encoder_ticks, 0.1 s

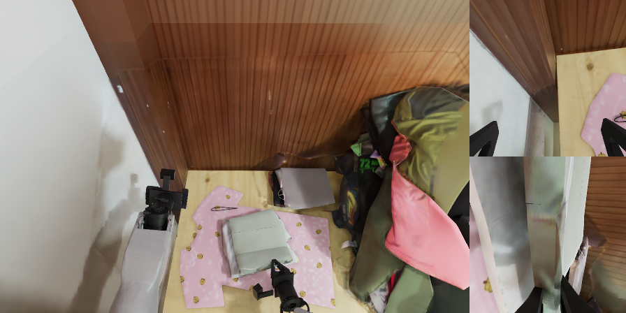R joints 8 -28 49 84 56 -29 -14, 406 -82 74, 89 20 -41, 40 9 91, 13. L joints -6 9 0 -98 0 39 0, 600 298 254, 80 10 -59, -1 -99 -17, 89. Torso joints -65. Base. Camera 159 59 971, 64 1 -77, 1 -100 0
2142,1725,2609,3000,2688,1724,1888,13,1983,2156,2051,933,2044,2495,2045,89,-65,0,0,2048

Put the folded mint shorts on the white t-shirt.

2143,1725,2614,2997,2684,1726,1910,40,1983,2156,2051,933,2044,2495,2045,89,-65,0,0,2048
